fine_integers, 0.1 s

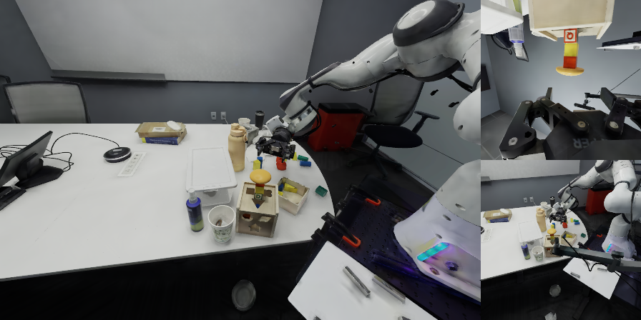R 461 68 251, -35 93 -8, -94 -35 0, 88. Camera 162 524 598, 58 -59 -56, -69 -72 4
46074,6801,25100,-15367,10645,14244,8800

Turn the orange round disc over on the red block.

46178,6888,24955,-15289,10584,14270,8800
